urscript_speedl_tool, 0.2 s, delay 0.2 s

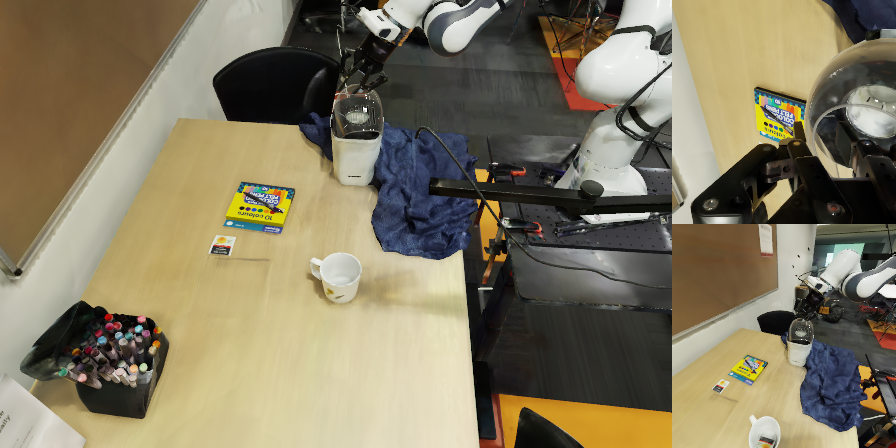R 29 705 1118, -55 83 -11, 83 53 -15, 33. Camera 975, 0 74 68, 100 0 0

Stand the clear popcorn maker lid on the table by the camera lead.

speedl(in_tool([0.001, 0.005, 0.028, 0.00, 0.01, -0.02]), a=5)
rq_move(162)
